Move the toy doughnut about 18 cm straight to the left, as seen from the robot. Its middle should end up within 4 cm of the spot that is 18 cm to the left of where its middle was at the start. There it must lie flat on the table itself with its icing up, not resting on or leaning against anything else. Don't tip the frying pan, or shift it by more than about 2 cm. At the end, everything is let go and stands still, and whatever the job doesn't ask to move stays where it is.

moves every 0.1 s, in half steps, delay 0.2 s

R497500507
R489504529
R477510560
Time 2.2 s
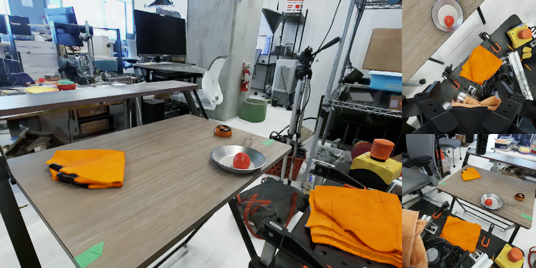C521 R557487337500600500600500508085

R466520593
R455532621
R447548645
R443566662
R441588673
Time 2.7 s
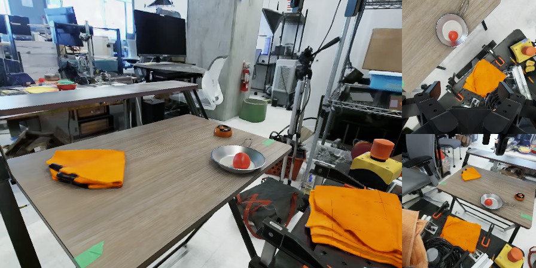C521 R550490355500600500600500508085

R442610677
R443630675
R448648667
R453662654
R462668638
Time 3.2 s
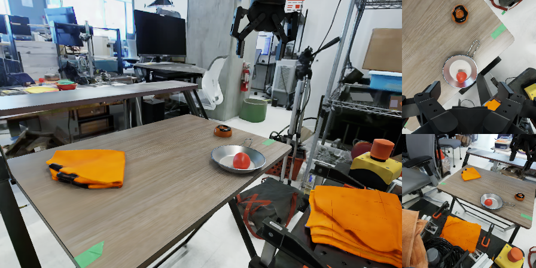C521 R537513394500600500600500508085

R470664616
R476654595
R484634573
R490604551
R496566529
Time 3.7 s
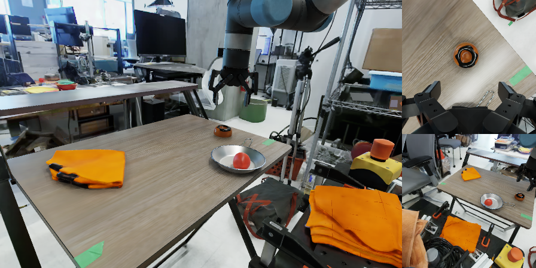C521 R528549422500600500600500508085

R500532510
R502512502
R502504500
R502504500
R502504498
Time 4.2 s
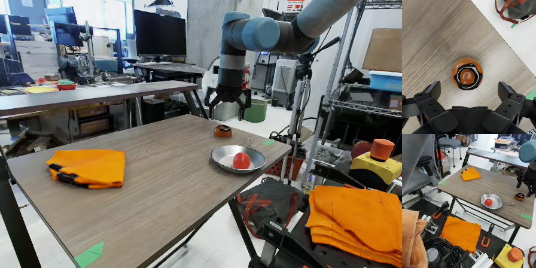C521 R527560428500600500600500508085

R504506497
R502504498
R502504498
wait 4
R496512503
R493522507
R492530510
R494518509
R495518505
R495520505
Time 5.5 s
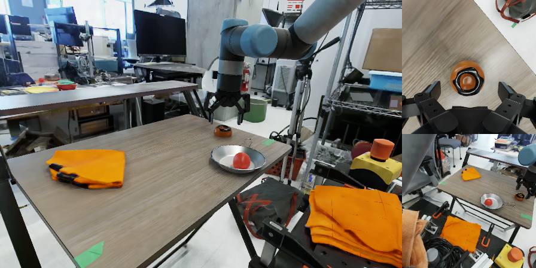C521 R527564428500600499600500508085

R495526503
R496524503
R496514501
R498508500
hold
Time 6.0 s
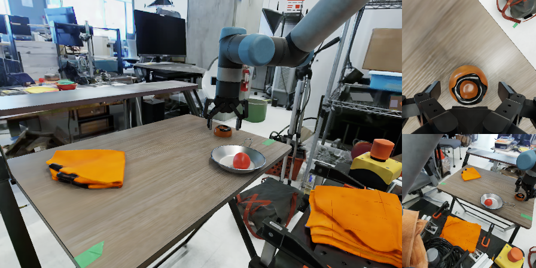C521 R527569429500600500600500508085

hold
R498500500500500500460
R498500500500500500460
R498500500500500500460
R498500500500500500470
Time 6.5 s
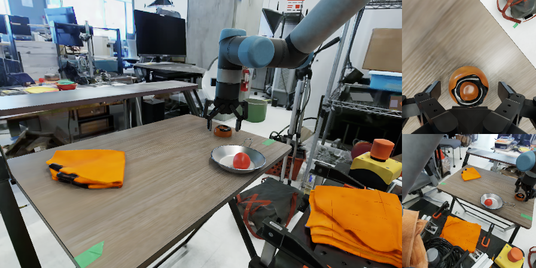C521 R526570429500600500600500508077

R498500500500500500484
R500500500500500500488
R500500500500500500488
R500500500500500500488
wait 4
R498488498
R495476495
R495466495
R493462495
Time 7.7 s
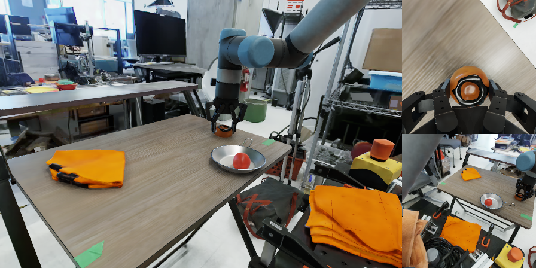C521 R526569429500600499600500508052

R493460497
R493458497
R494468501
R496480503
R497488505
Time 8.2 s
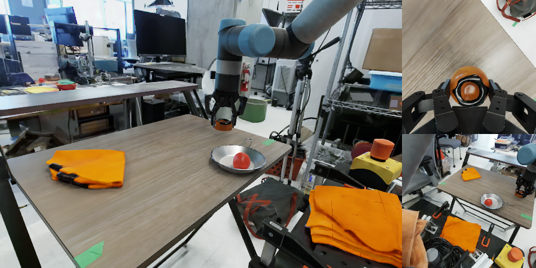C521 R525563427501600499600499508052

R498490502
R498490502
R498490502
R498494502
R498496502
hold
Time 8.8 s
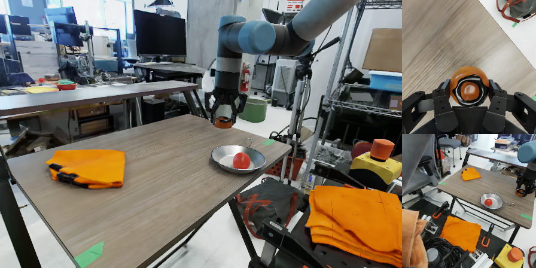C521 R525561427501600499600500508052

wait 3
R458502465
R377506384
R312510303
R363510348
R415508391
R471506457
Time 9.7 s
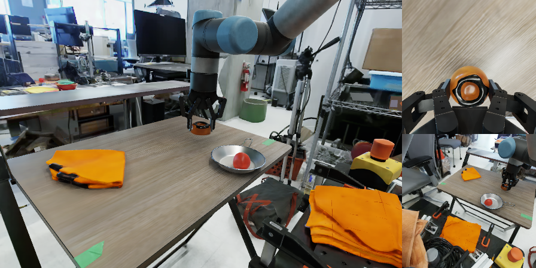C521 R503562406500600500600500508052

R479504465
hold
R502504500
R502504500
R502504500
R502504498
R502504500
R502504500
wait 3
R500506498
R500512498
R500514498
R500514498
